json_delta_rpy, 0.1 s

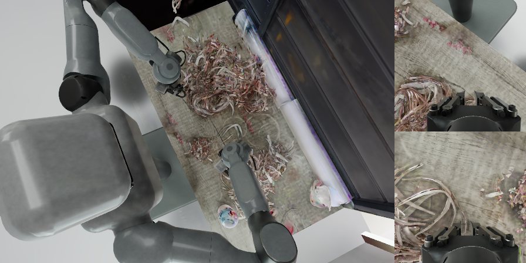R 358 -102 17, 1 0 -100, -38 93 0, 20. L 251 259 134, 0 0 -100, -64 77 0, 20. Camera 211 -112 1220, 6 15 -99, 92 -39 0

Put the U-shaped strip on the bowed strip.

{"right": {"position": {"x": -0.1, "y": 0.0, "z": -0.6}, "rotation": {"roll": -0.3, "pitch": 0.2, "yaw": 0.3}, "grip": 0.00}}
